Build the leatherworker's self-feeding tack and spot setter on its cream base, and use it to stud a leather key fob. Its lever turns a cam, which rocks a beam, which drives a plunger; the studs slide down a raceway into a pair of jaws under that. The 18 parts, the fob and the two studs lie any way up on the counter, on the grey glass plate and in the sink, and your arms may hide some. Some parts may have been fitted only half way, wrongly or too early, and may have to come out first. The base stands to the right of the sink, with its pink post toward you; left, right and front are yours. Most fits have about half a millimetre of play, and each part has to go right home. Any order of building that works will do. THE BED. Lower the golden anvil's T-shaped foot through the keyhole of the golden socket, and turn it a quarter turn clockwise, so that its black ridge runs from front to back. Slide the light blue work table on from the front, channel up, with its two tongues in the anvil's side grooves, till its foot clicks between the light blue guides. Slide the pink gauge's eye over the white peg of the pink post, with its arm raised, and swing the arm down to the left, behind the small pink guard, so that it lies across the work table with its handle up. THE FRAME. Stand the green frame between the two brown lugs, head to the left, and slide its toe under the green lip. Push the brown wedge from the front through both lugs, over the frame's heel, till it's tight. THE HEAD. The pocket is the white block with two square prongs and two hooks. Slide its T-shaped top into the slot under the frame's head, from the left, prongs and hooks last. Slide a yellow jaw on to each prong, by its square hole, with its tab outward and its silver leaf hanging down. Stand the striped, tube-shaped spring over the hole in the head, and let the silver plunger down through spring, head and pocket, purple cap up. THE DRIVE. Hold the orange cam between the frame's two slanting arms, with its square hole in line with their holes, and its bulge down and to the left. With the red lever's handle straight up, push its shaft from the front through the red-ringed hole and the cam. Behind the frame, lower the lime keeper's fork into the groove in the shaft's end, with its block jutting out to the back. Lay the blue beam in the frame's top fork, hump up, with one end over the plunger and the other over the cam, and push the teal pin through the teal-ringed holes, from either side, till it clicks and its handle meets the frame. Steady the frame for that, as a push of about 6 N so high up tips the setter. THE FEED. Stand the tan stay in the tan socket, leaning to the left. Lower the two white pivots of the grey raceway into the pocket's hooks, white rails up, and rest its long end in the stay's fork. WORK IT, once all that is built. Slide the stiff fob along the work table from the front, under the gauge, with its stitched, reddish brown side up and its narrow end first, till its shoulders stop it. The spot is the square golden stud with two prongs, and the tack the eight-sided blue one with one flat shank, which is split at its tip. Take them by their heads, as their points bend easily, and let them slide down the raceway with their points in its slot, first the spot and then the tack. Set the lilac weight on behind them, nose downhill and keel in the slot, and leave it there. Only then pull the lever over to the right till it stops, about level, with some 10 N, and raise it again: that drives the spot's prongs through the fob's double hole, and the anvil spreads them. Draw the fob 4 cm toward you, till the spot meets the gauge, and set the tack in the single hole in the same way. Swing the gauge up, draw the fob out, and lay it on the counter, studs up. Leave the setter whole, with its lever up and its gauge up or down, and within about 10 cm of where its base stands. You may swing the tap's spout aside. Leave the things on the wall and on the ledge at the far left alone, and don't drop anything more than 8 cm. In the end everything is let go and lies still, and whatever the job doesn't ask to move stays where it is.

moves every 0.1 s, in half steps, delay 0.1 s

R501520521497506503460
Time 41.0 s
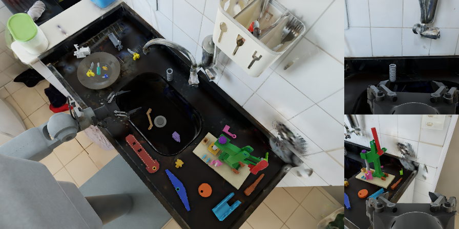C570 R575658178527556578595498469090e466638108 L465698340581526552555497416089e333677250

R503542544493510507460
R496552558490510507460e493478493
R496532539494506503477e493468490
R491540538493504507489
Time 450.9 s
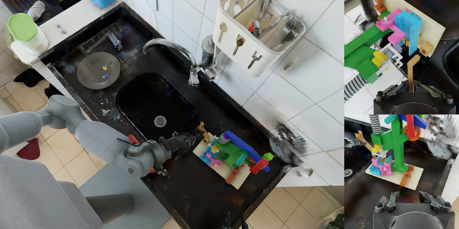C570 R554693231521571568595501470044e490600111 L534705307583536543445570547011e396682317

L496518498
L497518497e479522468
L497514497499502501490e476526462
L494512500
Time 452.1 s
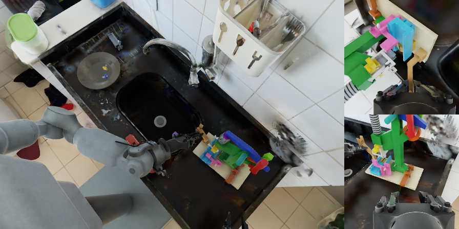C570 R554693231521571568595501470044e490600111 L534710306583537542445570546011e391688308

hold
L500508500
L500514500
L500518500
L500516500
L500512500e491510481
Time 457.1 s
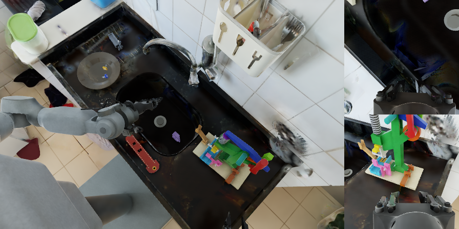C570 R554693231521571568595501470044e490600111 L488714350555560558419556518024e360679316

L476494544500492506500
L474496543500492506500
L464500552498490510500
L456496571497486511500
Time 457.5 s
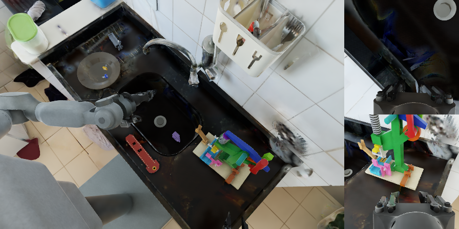C570 R554693231521571568595501470044e490600111 L481714359548564560415552512024e358676319

L474494546498492507500
L473494547500492506500e498496504
L463500554497488508500e497494506
L451500567497484511500
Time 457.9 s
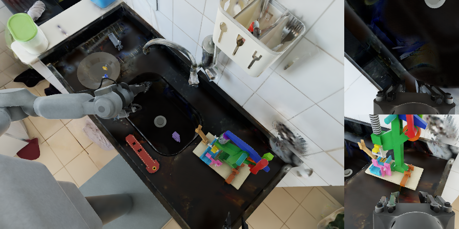C570 R554693231521571568595501470044e490600111 L475714368540568561412547505024e357674321

L471496543498492507500
L473496544500492506500
L463500554498488510500
L453496570497486511500
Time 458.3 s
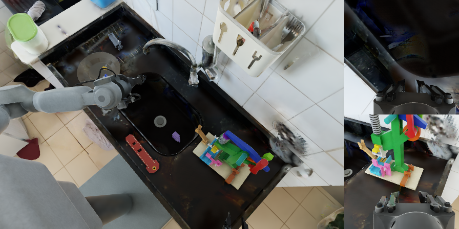C570 R554693231521571568595501470044e490600111 L468714377531572562409542497024e357672323

L474494546500492506500
L470494547500490506500
L463500551497488508500
L453496570497486511500
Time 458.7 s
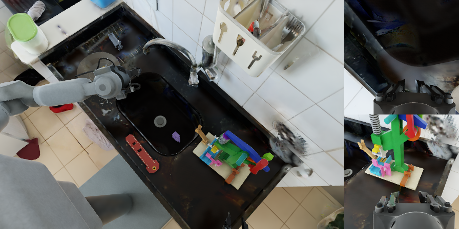C570 R554693231521571568595501470044e490600111 L461715386523575563408537490024e357670325

L471496546498492507500
L470494544498490507500
L461498552498488510500e505476526
L453494570498486510500e506472530
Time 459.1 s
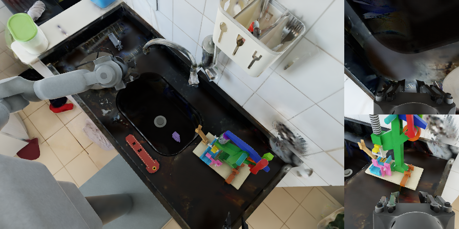C570 R554693231521571568595501470044e490600111 L454715395514577562406531483024e358668328

L469496546498492507500
L470492541498492507500
L463486551498488510500
L454482568497486511500
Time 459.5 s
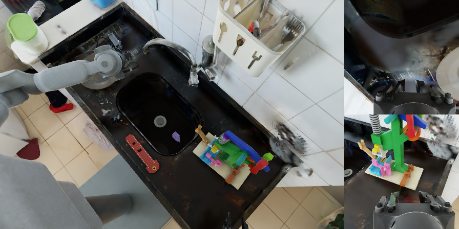C570 R554693231521571568595501470044e490600111 L447714405505579561406525476024e359665332

L471488543498492507500e505476523
L470486544500490506500e503472524
L463484551497488508500
L452478566497486511500
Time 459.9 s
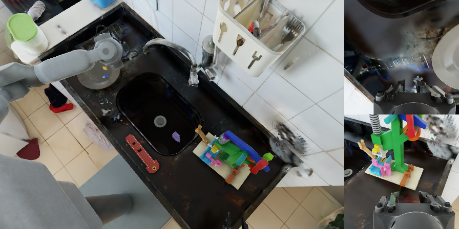C570 R554693231521571568595501470044e490600111 L441712414497580559407519469024e361661336

L469484543498492507500
L470494541498490507500
L466500548495488510500e523476522
L461498555497486511500e526472525
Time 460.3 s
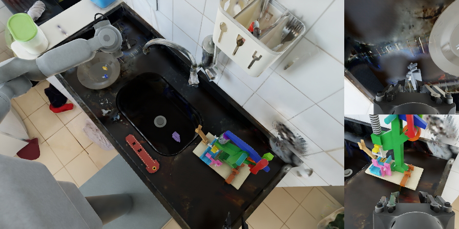C570 R554693231521571568595501470044e490600111 L434710423488581557408513462024e365658339

L467496544498488510500
L476508533497490508500
L485516525497490508500
L485516522497490508500
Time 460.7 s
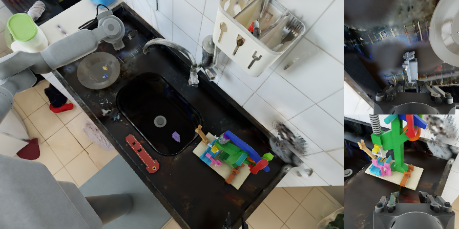C570 R554693231521571568595501470044e490600111 L429711431478581554411506455024e370655342

L489512518497492506500e524484514
L490508515498494504500e515480513
L488504517500494506500
L490506515500494506500
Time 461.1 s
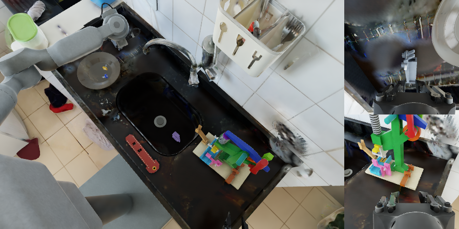C570 R554693231521571568595501470044e490600111 L427714434473582551413502450024e375654344

L492506512498496504500
L492506512498496504500
L495502510
L498500504e504486507
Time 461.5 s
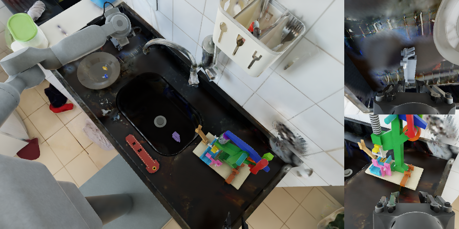C570 R554693231521571568595501470044e490600111 L426716436469581549415499447024e378653345

L498498504e500486508
L497494506
L497496503
L497496503
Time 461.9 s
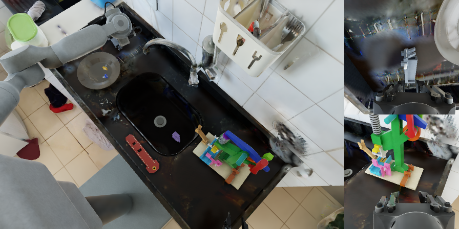C570 R554693231521571568595501470044e490600111 L426716436469581549415499447024e378652345

L499496501
hold
hold
hold
hold
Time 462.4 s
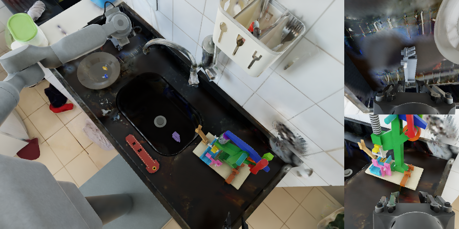C570 R554693231521571568595501470044e490600111 L426716436469581549415499447024e378652345

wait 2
L500522500500500500522
L500540497499498501522
L497542494499498501515
L494536500
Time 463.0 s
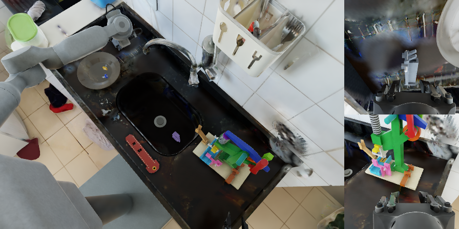C570 R554693231521571568595501470044e490600111 L426720436468581549415499447044e379653345

L493530507
L491528505e504494504
L494524503e503492506
L493516507
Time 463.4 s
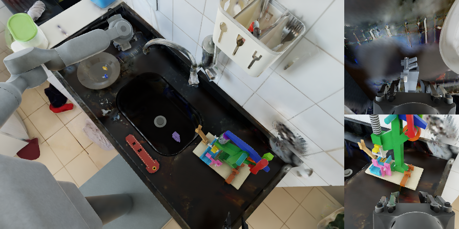C570 R554693231521571568595501470044e490600111 L425725437469581549415499447045e380653345

L494512505
L496514504
L497514506
L494514505
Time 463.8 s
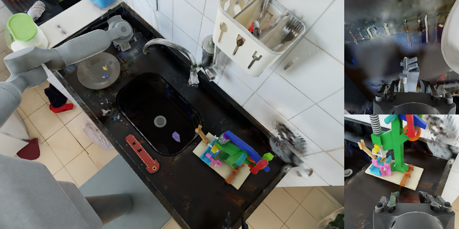C570 R554693231521571568595501470044e490600111 L424727438468581549415499447045e380653345

L497510503
L500506500
hold
hold
